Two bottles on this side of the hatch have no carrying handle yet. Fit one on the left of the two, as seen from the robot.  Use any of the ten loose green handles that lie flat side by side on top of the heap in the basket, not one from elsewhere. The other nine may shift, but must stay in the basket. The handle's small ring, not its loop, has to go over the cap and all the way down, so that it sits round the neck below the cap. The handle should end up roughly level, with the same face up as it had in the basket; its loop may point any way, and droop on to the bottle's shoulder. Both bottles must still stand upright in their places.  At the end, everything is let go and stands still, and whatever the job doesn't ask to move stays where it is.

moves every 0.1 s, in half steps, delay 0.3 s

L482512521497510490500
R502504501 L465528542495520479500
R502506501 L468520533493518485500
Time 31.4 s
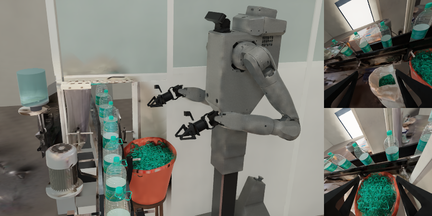C520 R479676742413536467478530593089e631684770 L521679629412536469479530593089e673682666

R499504502 L467518524490516486500
R499504502 L464530534491518479500
R499504502 L470526536498516482500
R502504501 L467516524495514485500
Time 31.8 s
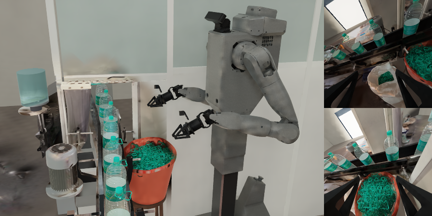C520 R479676742413536467478530593089e631684770 L516681636413543477492534594089e669683658

L463526531491518479500
L468524535496518483500
L464514521492516486500e445504464
L464524527491518479500e436514489
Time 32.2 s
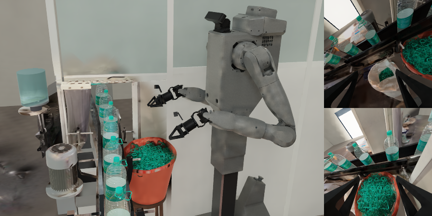C520 R479676742413536467478530593089e631684770 L511686641416552482504539592089e662684649

L470524536496516483500
L464516529496512488500
L461526541494518481500e432534575
L466524539499512485500e443528573
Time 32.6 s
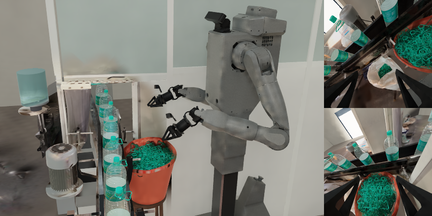C520 R479676742413536467478530593089e631684770 L503692651423564492527542587089e649685641

L459518547499514485495
L458526550495522479495
L465520530495514485500
L462512522494512487500e439504509
